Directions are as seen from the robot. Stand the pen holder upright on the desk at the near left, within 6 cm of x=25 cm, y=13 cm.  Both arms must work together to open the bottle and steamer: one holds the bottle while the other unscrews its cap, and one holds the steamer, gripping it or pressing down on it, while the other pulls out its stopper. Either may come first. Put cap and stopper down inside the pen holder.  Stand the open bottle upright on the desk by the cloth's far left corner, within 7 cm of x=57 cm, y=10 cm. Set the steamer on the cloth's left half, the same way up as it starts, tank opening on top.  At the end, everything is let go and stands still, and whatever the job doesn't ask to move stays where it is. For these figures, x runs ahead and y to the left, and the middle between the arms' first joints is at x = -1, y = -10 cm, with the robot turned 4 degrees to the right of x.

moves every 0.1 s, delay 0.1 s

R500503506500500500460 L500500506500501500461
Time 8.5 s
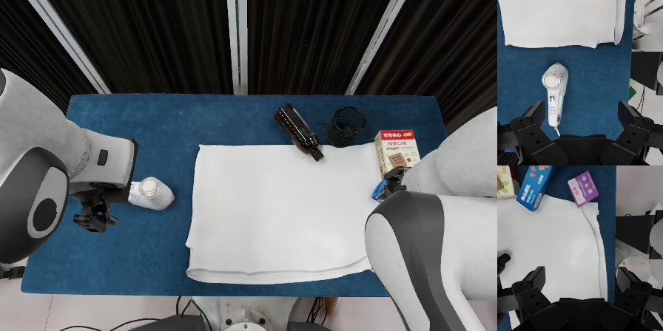C567 R561644283500600496494496400085e556556167 L437640294501600501495501400085e430556176

R501506511500500500460 L501501511500502500461
R502513525500499500460 L502503526500505500463
R503521538500499500472 L503505538499508500479
R505532557499498500487 L504509558498512501495
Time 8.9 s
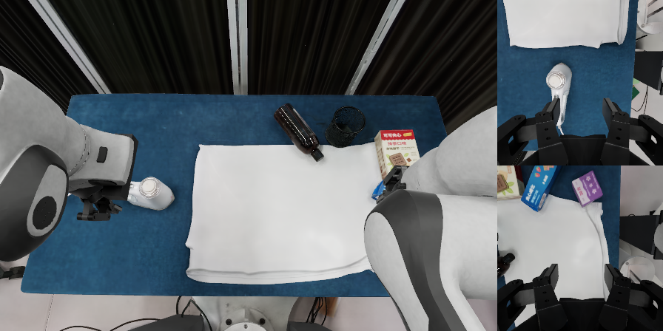C567 R561644286500600499494499400050e556555170 L438639297501600503494503400048e430555178

R507540571497497500500 L505513573496514501500
R508547582496496500500 L505516586496516501500
R510551589496496500500 L505518594495517501500
R510553593496496500500 L504518595495518502500
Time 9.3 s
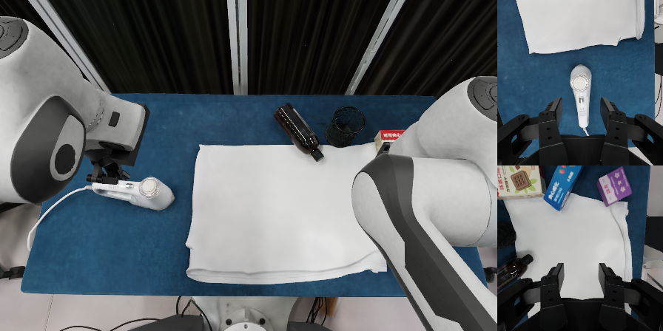C567 R562652303500600502495502400042e557550189 L440640314502600504481504402045e430550195

R510553594497496500500 L504517594496517502500
R510551592497496500500 L504515582496515502500
R509550589498496500500 L503512571497514501500
R509547581498496500500 L502509553497511501500
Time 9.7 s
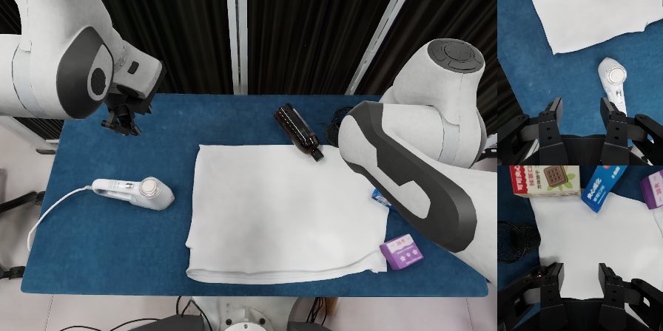C567 R565667331500600501498501400042e558551223 L442644342500600502465502406045e433549223

R509545574499497500500 L501506537497508501500
R508539560 L500504521497505500500
R507534549 L500502510498504500500
R506525534 L500502504498503500500
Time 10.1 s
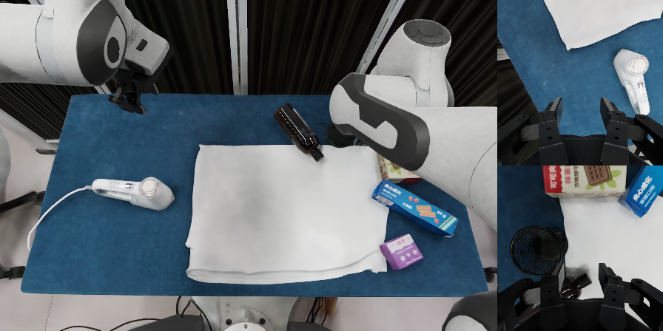C567 R567677347501600500499500400042e559558241 L442645351500600502460502408045e434552233

R505518524 L500502501498502500500
R504511515 L500503500497502500500
R503507509 L499503500497502500500
R502505506 L500503501
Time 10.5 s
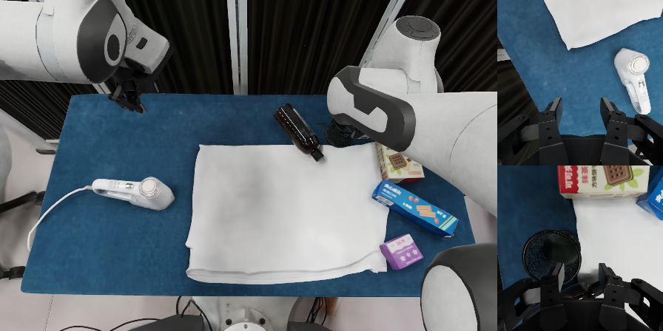C567 R568681354501600500499500400042e560562249 L442645351500600501459501409045e434552234

R501505504 L500503502
R501506504 L501503502
R501506503 L501502502
R501506503
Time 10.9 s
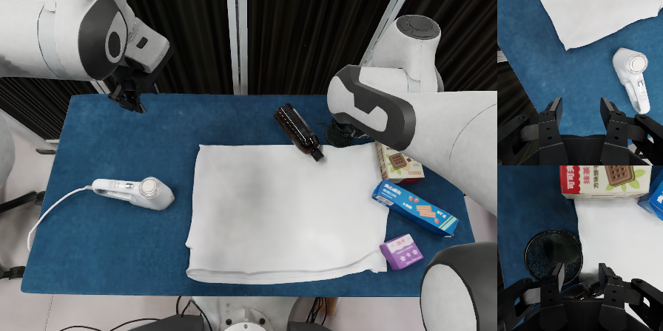C567 R569681354501600500500500400042e560563249 L442646351500600499458499409045e434552235

R501505503
R500503503
R500501502 L500498499
hold
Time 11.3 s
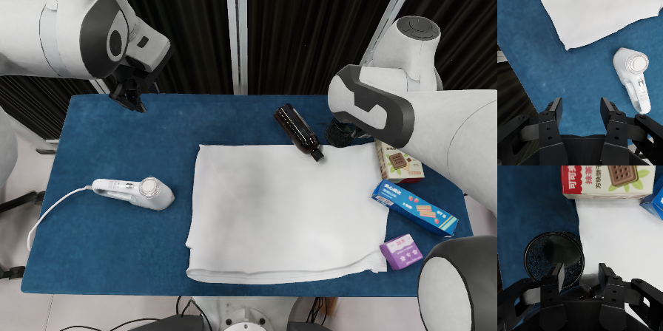C567 R569683355500600500501500400042e560564250 L442646352500600499458499409045e435552236

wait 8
R499504498
R500509497
R500521496
R500532496
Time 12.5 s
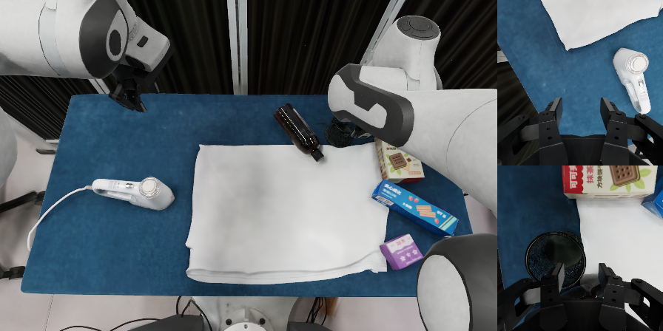C567 R569683355500600500500500400042e560564251 L442646352500600499458499409045e435552236

R500537497
R500538498
R500529499
R500520500
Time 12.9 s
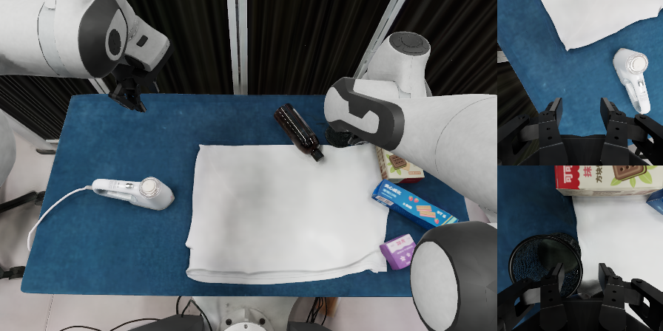C567 R569692354500600499500499400042e560566254 L442645351500600499458499409045e434552236

R500510501
R500504501
R500502501
R500502501
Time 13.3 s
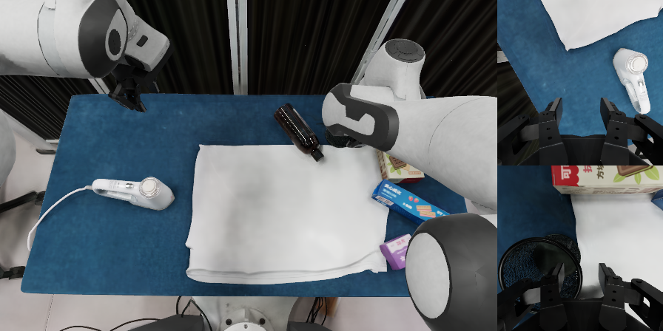C567 R569695354500600499500499400042e560568255 L442645351500600499458499409045e434552236

R500502501
R500502501
R500502500501499500460
R500502500501500500460
R499502499500500500460
R499502499500500500473
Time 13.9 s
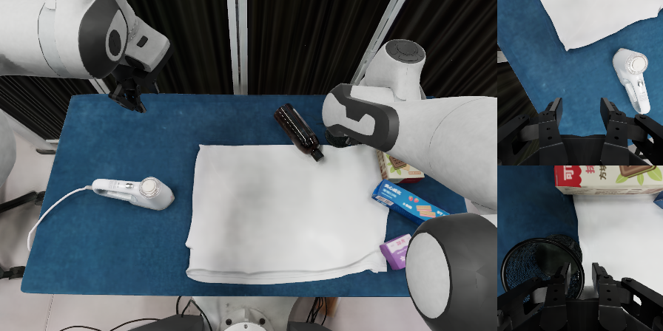C567 R569696354500600500501500400020e560568255 L442646351500600499458499409045e434552236

R499501499500500500487
R499501499500500500495
R499501499500500500495
R499501499500500500495
